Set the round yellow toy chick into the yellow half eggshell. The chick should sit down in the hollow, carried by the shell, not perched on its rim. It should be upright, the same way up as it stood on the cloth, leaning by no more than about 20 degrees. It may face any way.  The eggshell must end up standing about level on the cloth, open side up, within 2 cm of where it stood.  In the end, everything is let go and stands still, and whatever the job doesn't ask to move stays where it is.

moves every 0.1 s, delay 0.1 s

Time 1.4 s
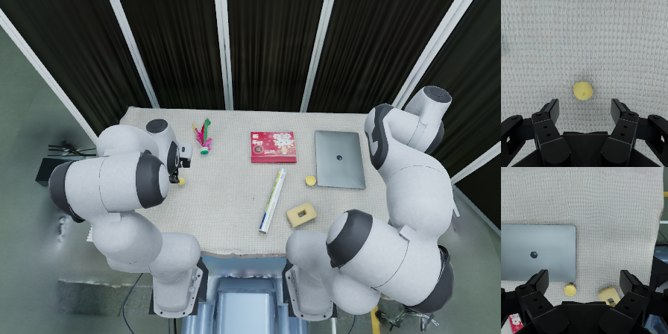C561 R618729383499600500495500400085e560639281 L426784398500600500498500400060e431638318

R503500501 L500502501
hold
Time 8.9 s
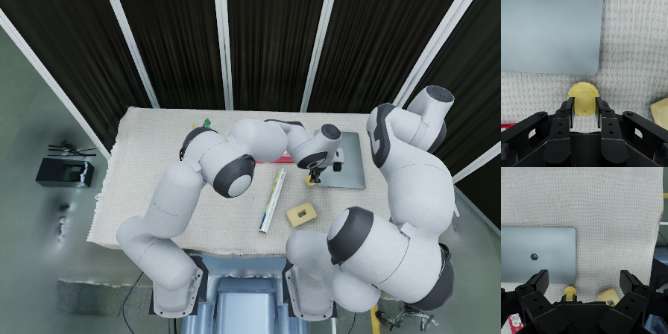C561 R619729383499600500495500400085e561639281 L568793399500600500498500400024e479670349

L501508501
L500506501
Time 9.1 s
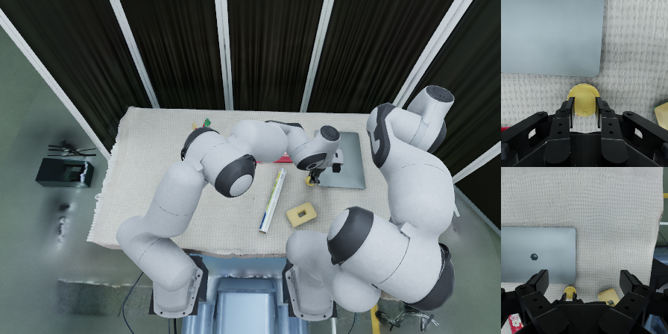C561 R619729383499600500495500400085e561639281 L568795399500600500498500400024e480671349

L500508501
L501507501
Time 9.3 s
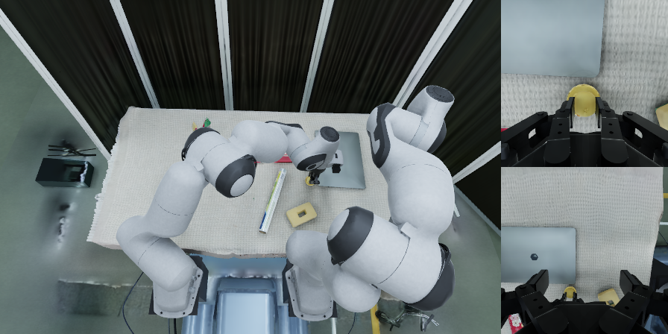C561 R619729383499600500495500400085e561639281 L568796399500600500498500400024e480671350

L501504501
hold
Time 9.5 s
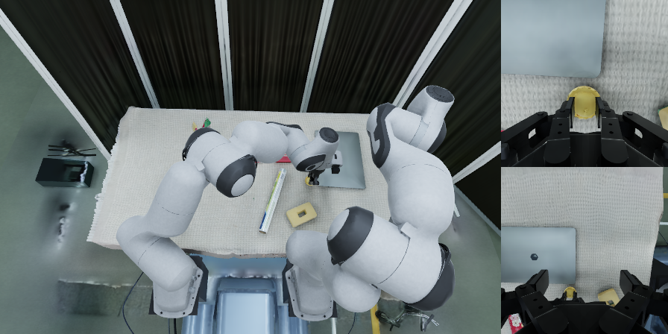C561 R619729383499600500495500400085e561639281 L568797399500600500498500400024e480672350

hold
hold
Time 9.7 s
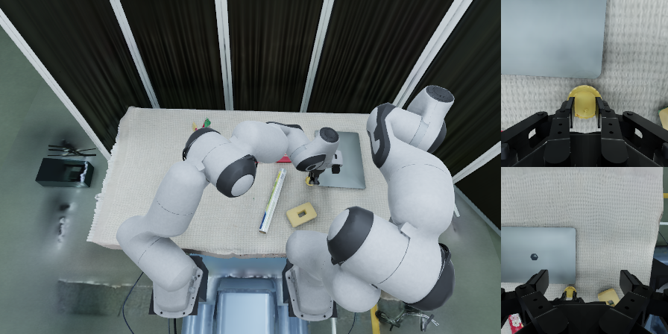C561 R619729383499600500495500400085e561639281 L568797399500600500498500400024e480672350

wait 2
L500500500500500500514
L500500500500500500505
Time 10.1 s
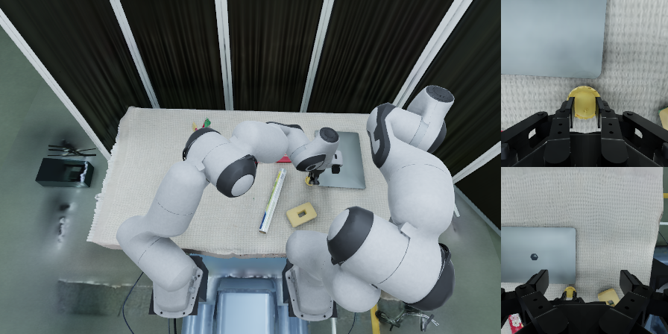C561 R619729383499600500495500400085e561639281 L568797399500600500499500400024e480672350

L500500500500500500512
L500500500500500500505
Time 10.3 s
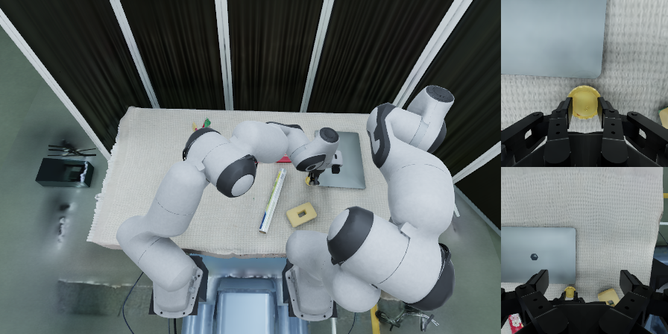C561 R619729383499600500495500400085e561639281 L568797399500600500499500400031e480672350

L500499500500500500517
L500498500500500500511
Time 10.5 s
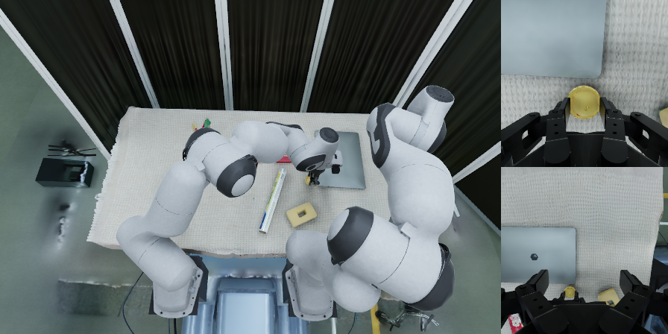C561 R619729383499600500495500400085e561639281 L568797399500600500499500400039e480672350

L500485500500500500521
L500473500500500500512
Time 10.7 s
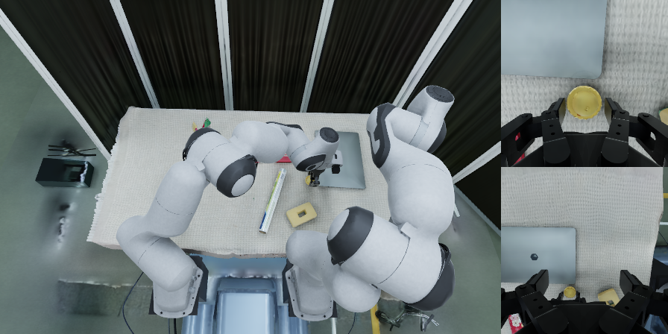C561 R619729383499600500495500400085e561639281 L568796399500600500499500400049e480671349

L499456499499500500510
L498451497
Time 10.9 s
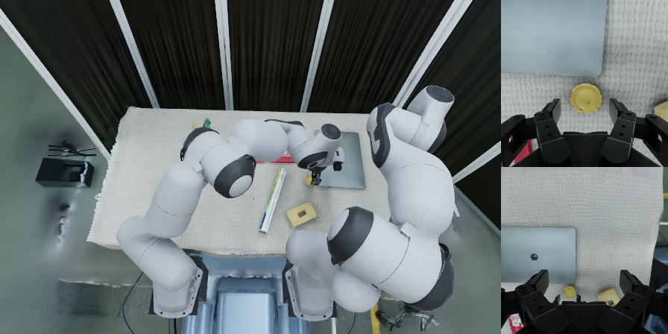C561 R619729383499600500495500400085e561639281 L568787400500600501499501400060e478667348

L498456498
L499463498
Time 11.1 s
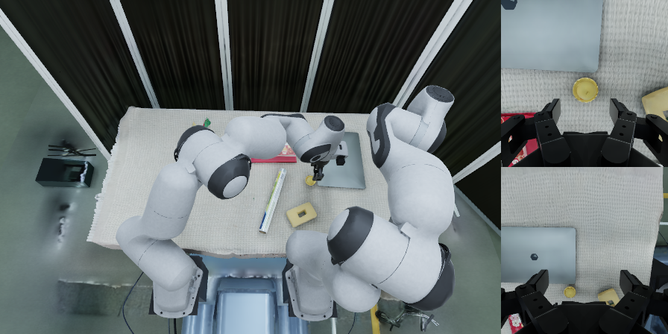C561 R619729383499600500495500400085e561639281 L568776400500600500499500400059e475663345

L500483498
L499496499
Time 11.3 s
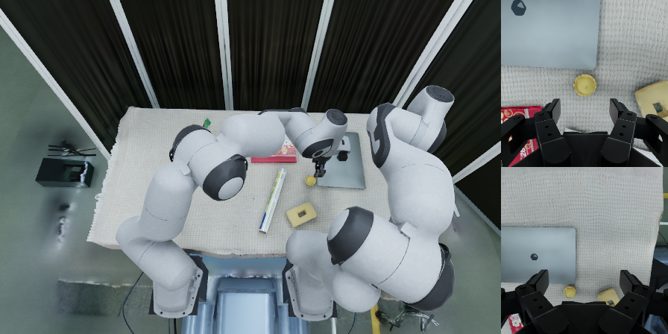C561 R619729383499600500495500400085e561639281 L568771400500600500499500400059e474661344

L499503499
hold
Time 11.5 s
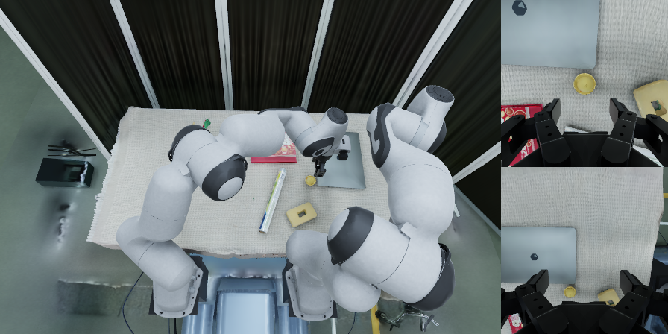C561 R619729383499600500495500400085e561639281 L568773399499600500499500400059e474661344

L501498499
hold
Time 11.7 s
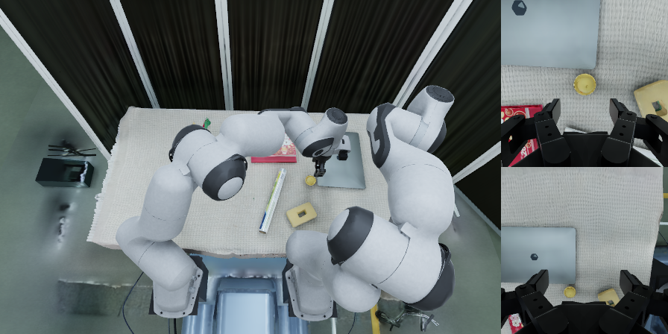C561 R619729383499600500495500400085e561639281 L568772399500600500499500400059e474661344

hold
hold
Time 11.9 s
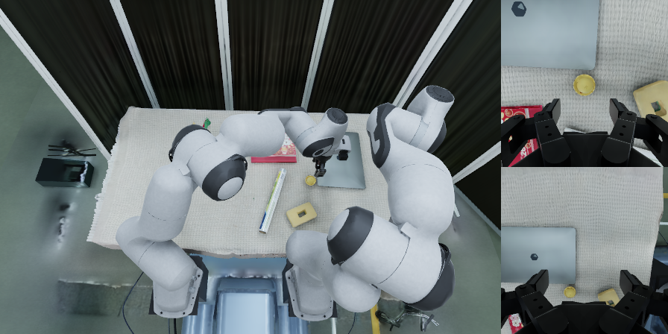C561 R619729383499600500495500400085e561639281 L568772399500600500499500400059e474661344

hold
hold
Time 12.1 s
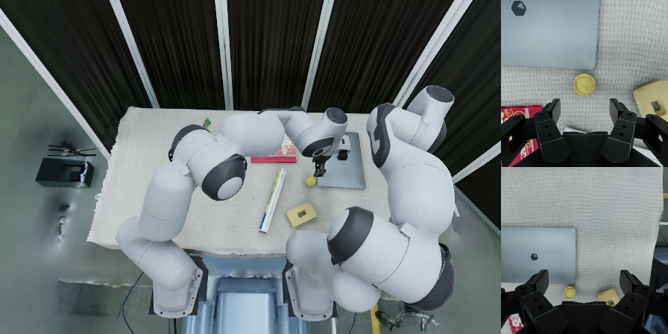C561 R619729383499600500495500400085e561639281 L568772399500600500499500400059e474661344

hold
hold
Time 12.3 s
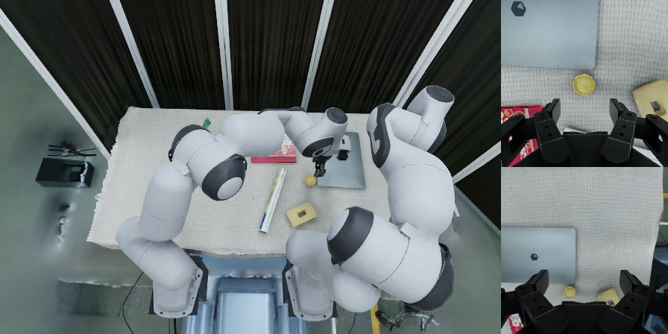C561 R619729383499600500495500400085e561639281 L568772399500600499499499400059e474661344

hold
hold
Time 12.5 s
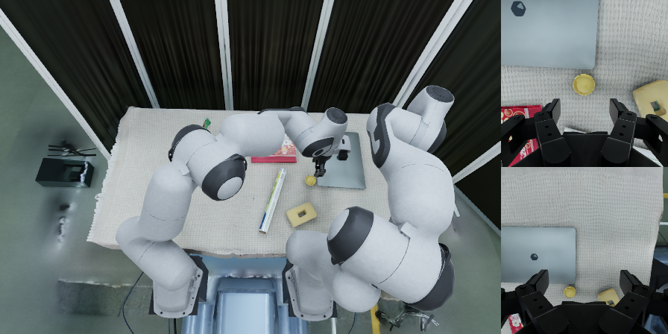C561 R619729383499600500495500400085e561639281 L568772399500600499499499400059e474661344

hold
hold
